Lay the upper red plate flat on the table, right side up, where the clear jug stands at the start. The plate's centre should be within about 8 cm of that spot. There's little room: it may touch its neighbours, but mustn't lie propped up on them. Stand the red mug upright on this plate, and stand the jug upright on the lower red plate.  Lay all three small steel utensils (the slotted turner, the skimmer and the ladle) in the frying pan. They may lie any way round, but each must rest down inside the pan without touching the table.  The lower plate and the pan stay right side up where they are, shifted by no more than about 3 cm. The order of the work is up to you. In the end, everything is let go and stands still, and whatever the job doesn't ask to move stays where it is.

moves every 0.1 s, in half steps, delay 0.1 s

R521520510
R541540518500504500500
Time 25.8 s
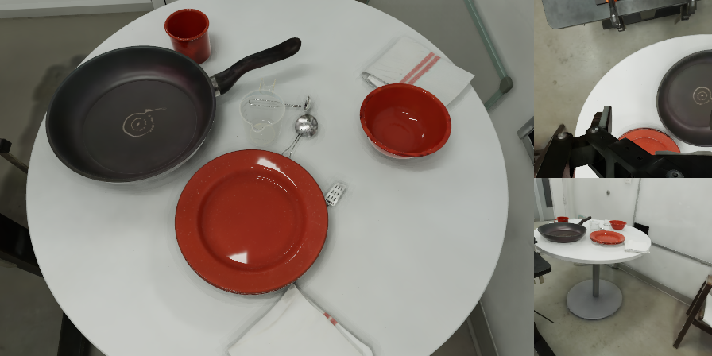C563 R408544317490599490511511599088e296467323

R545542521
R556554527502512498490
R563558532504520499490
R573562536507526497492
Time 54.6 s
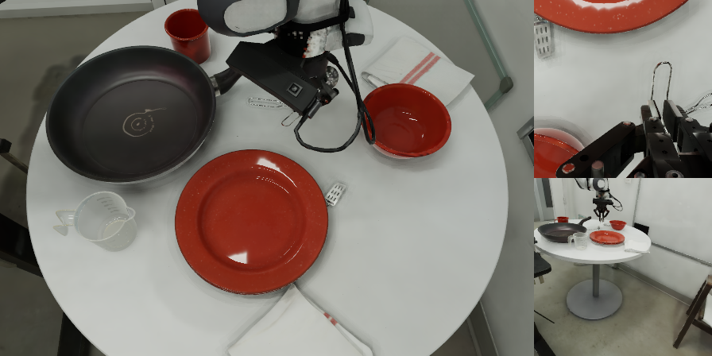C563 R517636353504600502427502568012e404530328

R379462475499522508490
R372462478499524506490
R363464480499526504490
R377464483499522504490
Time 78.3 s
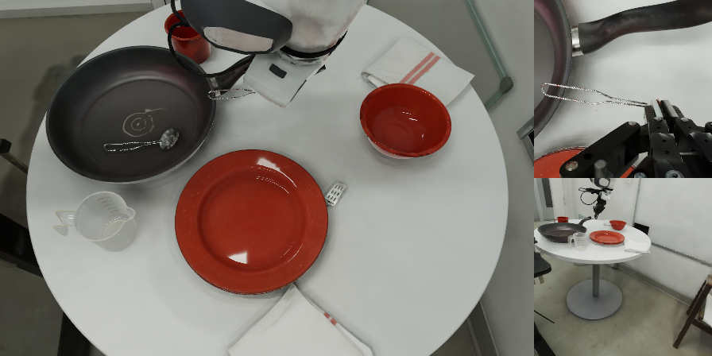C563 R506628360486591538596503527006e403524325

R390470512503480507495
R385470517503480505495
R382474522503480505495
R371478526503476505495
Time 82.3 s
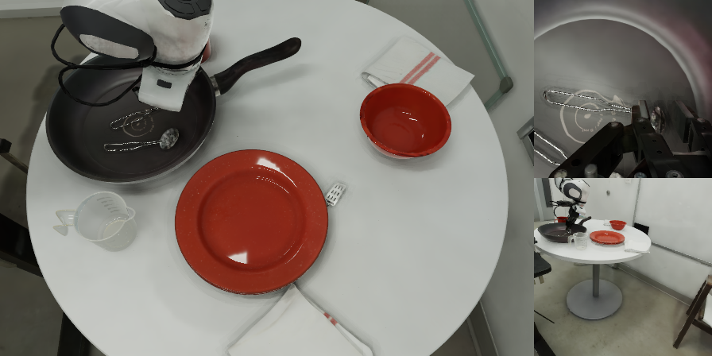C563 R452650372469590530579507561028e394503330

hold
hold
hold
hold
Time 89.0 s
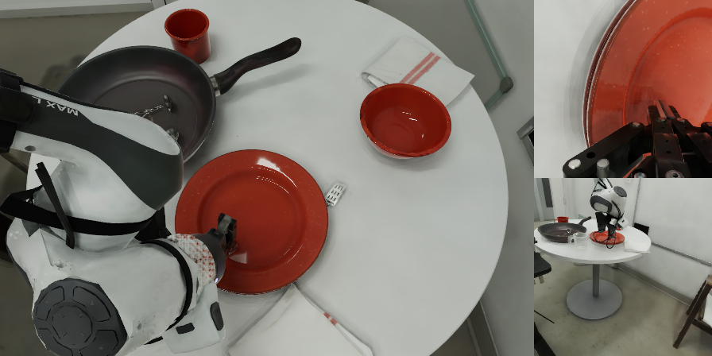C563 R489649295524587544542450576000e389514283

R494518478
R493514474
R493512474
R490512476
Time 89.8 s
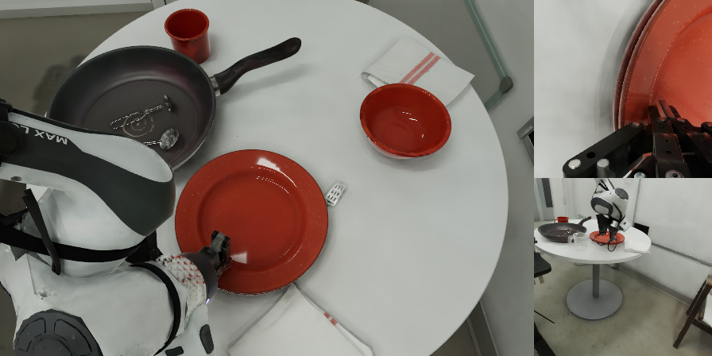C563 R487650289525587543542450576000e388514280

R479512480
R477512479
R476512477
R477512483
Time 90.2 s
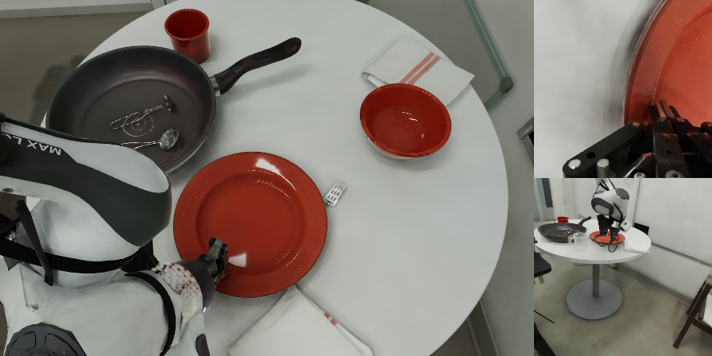C563 R487650286526586543542450576000e387514279

R478512488
R479510492
R480506496
R482486497
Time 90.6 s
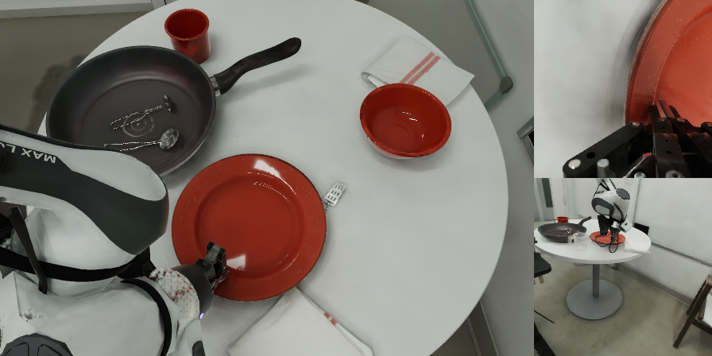C563 R486650285526586543542450576000e386514279

R482466497
R474448485
R468434478
R458448466505498505523
R451466460507498503523
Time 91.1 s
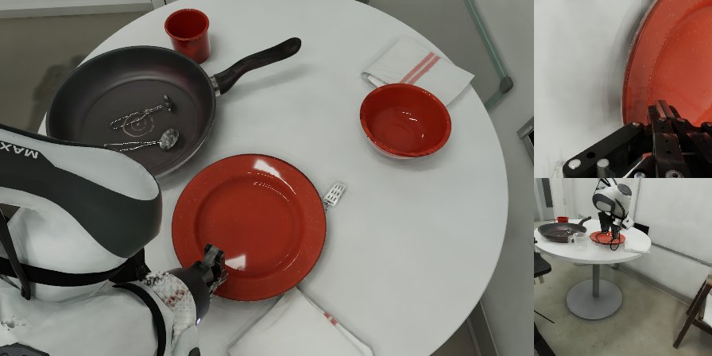C563 R486644282526586543541450576001e384511278

R450486462508498501520
R457496469508498501511
R465500481508498500500
R475498491508498500511
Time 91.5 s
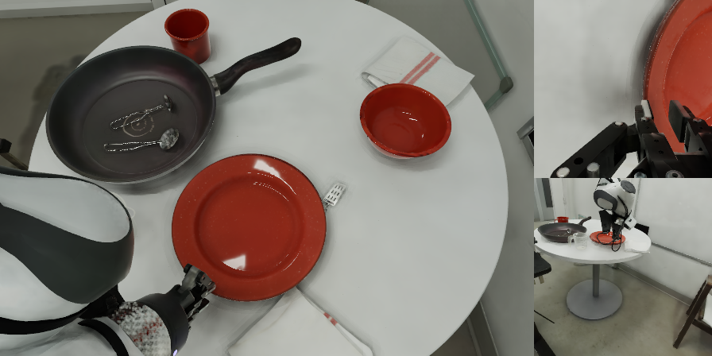C563 R481642275526585545541448575023e381508275

R480500496508498500511
R482502497506498501509
R483504495506498501500
R483504495506498499500
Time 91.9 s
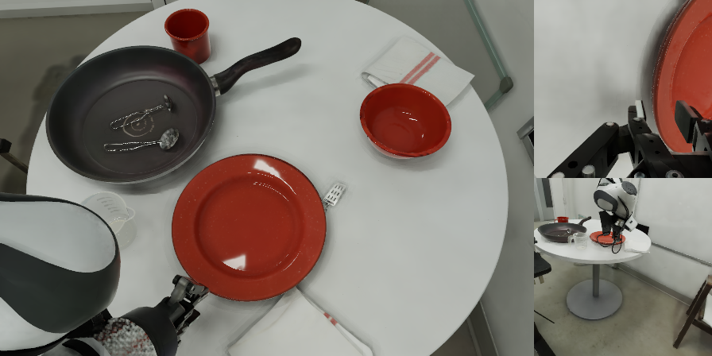C563 R479641272527584546541446574034e379508273

R486504497506498499500
R489504502506498501500
R493504507506500501500
R494506509
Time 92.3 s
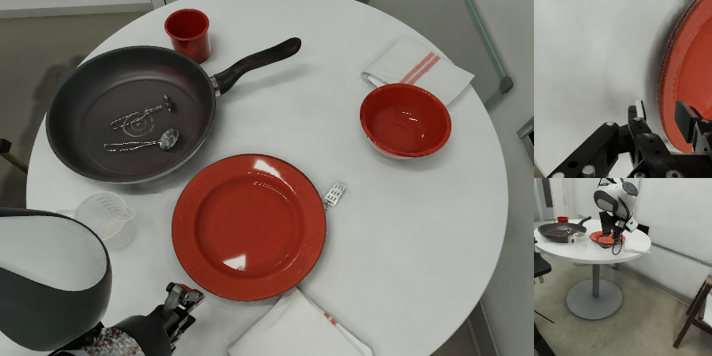C563 R477641270527584547540446574034e378508272

R496506509
R496506509
R497504507
R497502504
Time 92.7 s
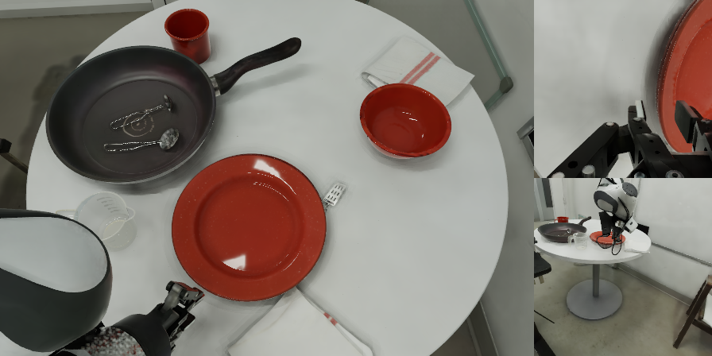C563 R477642271527583548541445573034e378508272

hold
hold
hold
hold
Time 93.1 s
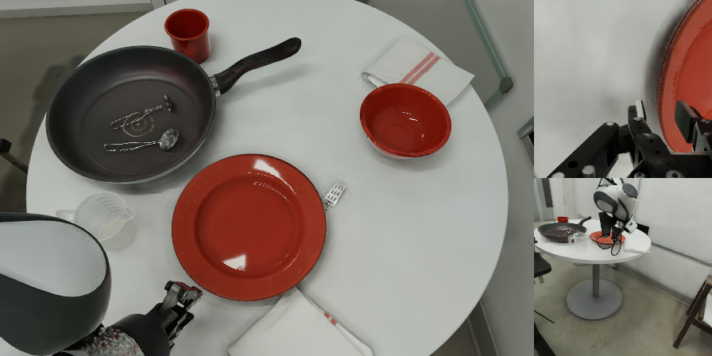C563 R477642272527583549541444572034e378509272

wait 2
R516504523495500503480
R528510548491500504480
R542516571489500506469
R551522583486502508479
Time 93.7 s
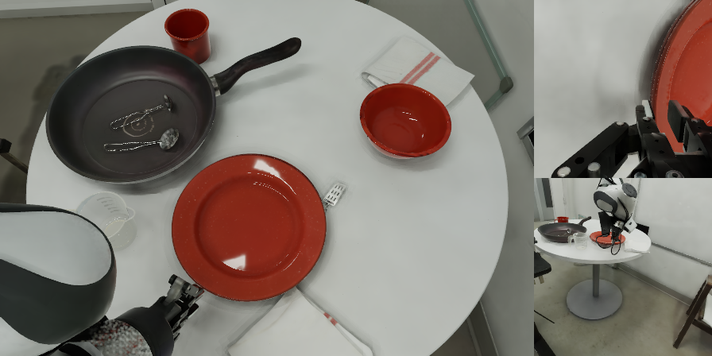C563 R478642275526583549539444573016e379509273

R540520558486504508488
R535524549489504506500
R535528539489504504500
R532538526491506504500
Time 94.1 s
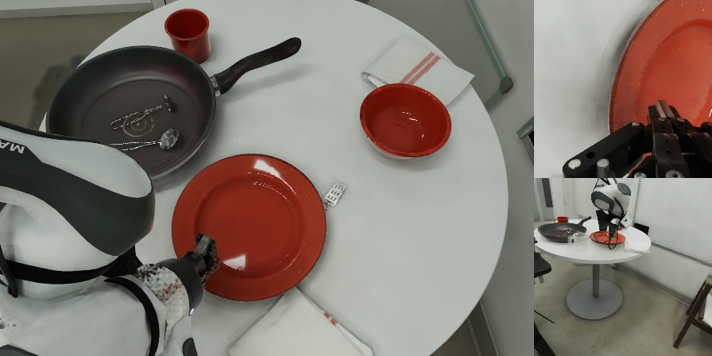C563 R484643288524585548539447575000e384510279

R529546518491506504500
R522550502493506503500
R516548491493506503500
R512540480493506503500
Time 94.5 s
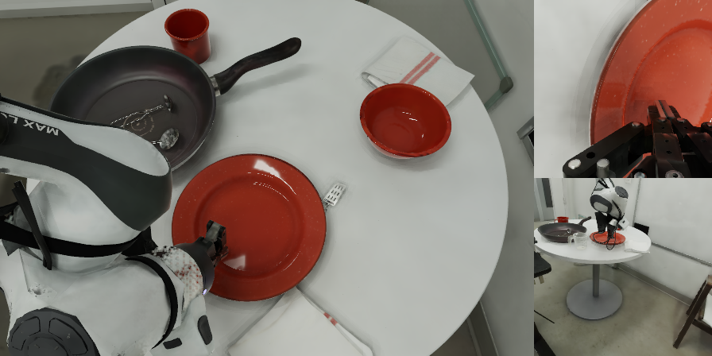C563 R486648293524585547540447575000e387512281

R509532475491504502500
R508520471492504500500
R504514470492502500500
R502510468492502500500
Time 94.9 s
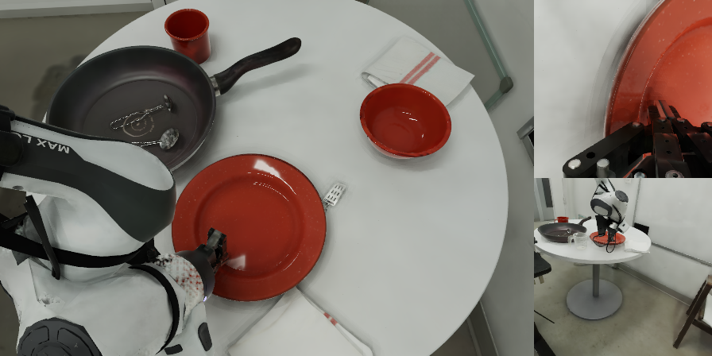C563 R486651291524585547541447574000e388515280

R498508465492502500500
R496508465492500500500
R495508464494500501500
R491508464494498501500
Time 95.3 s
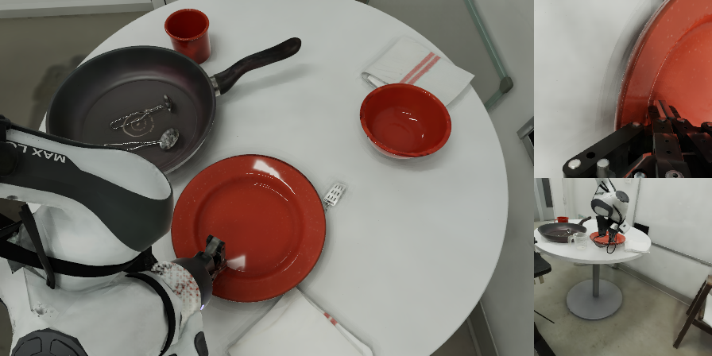C563 R485651289524585546542448574000e387515279

R487508461494498501500
R488508467494498501500
R491508474494498501500
R493504482493498503500
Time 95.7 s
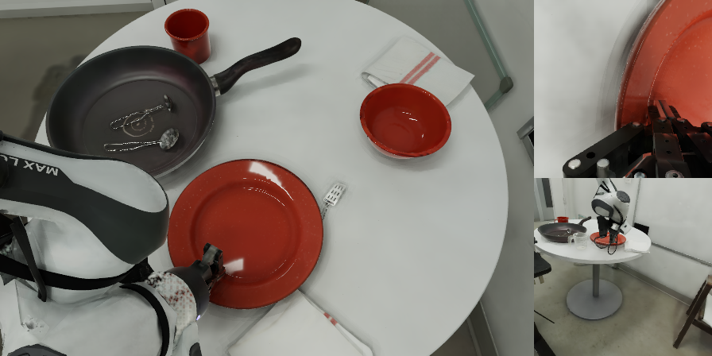C563 R485651286525585546542448574000e386515278

R494500489493498503500
R494480491493498503500
R494460491493498503500
R488442477495498503500
R477430469495498503500
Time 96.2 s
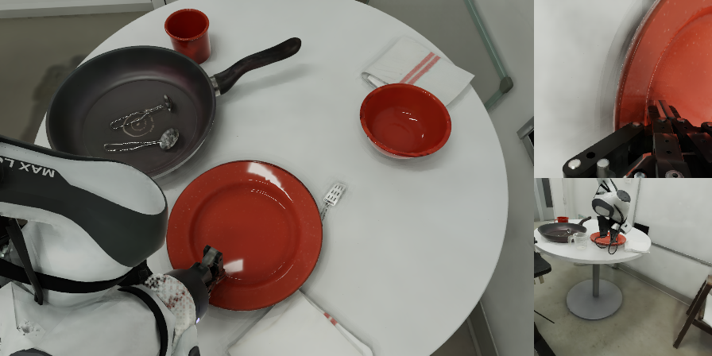C563 R485650285526585546542448574000e386514278

R463444456499498504523
R454464451502498502523
R452482452502498502520
R456494461502498500511
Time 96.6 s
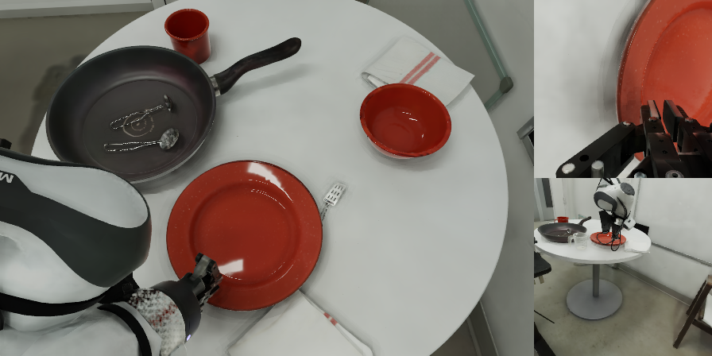C563 R483643279526585546541447574017e383510277

R466496473
R475496483502498500511
R482496488502498500511
R484498489502498500509
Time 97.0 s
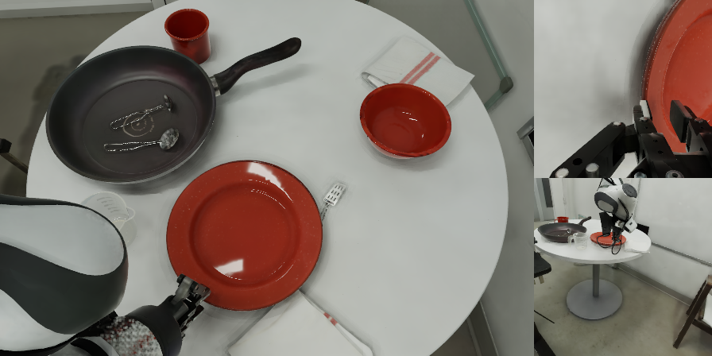C563 R479643273526584548541445573030e380510273

R484500487
R485502485502500498500
R488502490
R491502494
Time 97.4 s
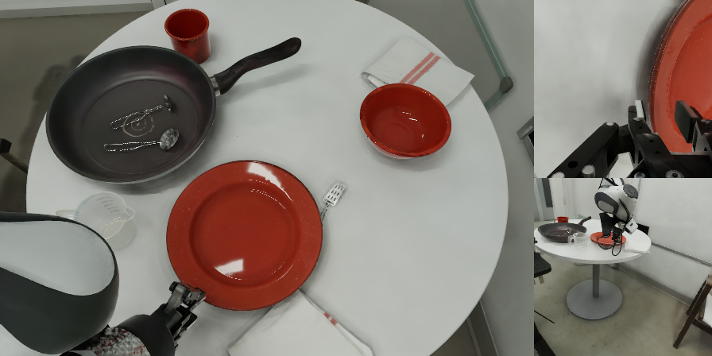C563 R477643271526583549541444573034e379510272

R494502499
R497500504
R499500504
hold
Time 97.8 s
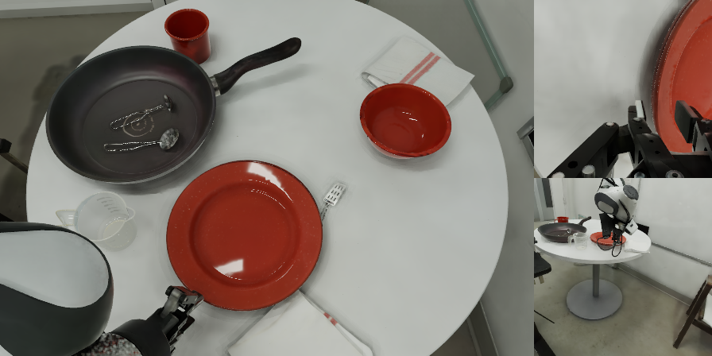C563 R477643271527583549540444572034e378510271

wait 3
R503512507
R506522513
R509530518
R510526514
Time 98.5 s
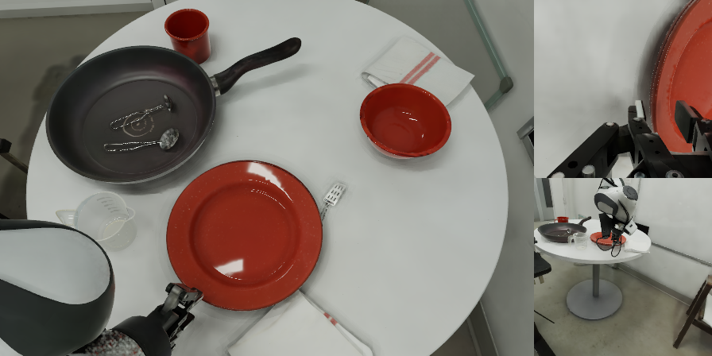C563 R476644272526582550540443572034e378510271

R514526511
R517524507
R517522505
R519522506
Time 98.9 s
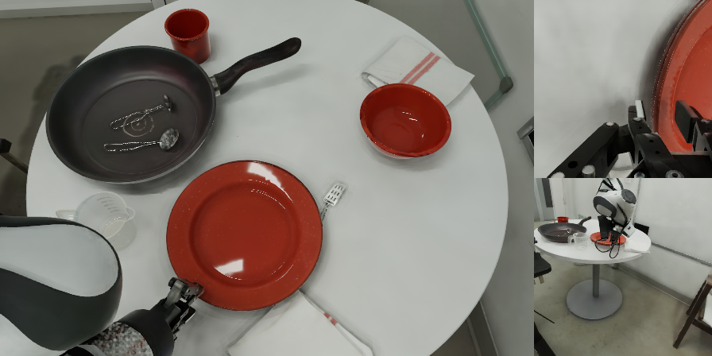C563 R476647274526582551541443571034e379512271

R522522504
R522524504
R522520502
R523516498
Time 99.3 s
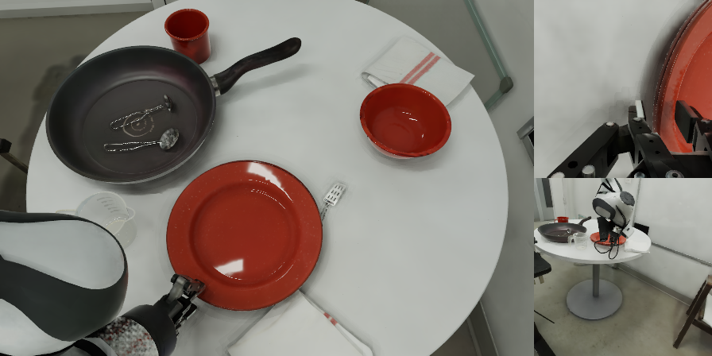C563 R476649276526582551541443572034e380513271

R523512496
R522508494
R522508494496500497466
R520508494496500497466
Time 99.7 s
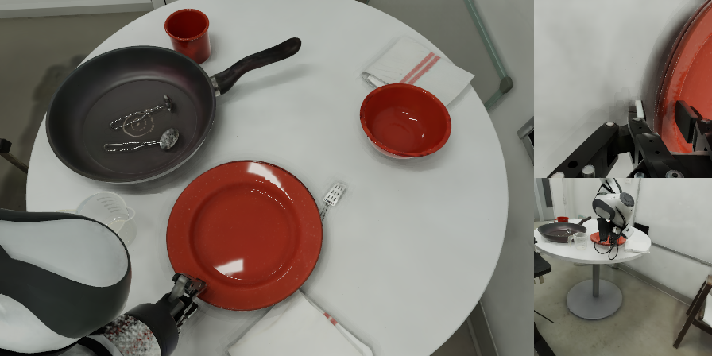C563 R477650276526582551541443572033e380514271

R517508495496500497468
R511508496496500499479
R505508495498500500489
R499512496498500502489
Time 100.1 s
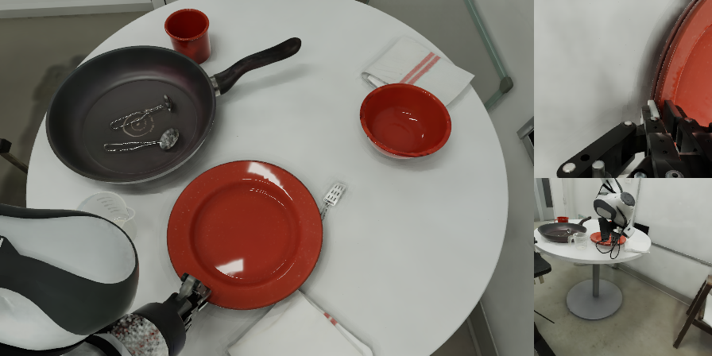C563 R479649276527582550540443572011e381515272

R495510495498500502489
R495510495
R495510495
R494510497
R494510497
R494510497
R494510497
R494510497
R494510497
R494510497
R494510497
R494510497
R494510497
R494510497
R494510497
R494510497
R494510497
R494510497
R495494495
R497478493
R495468493507500497490
R494458491513500494490
R491448492525500488490
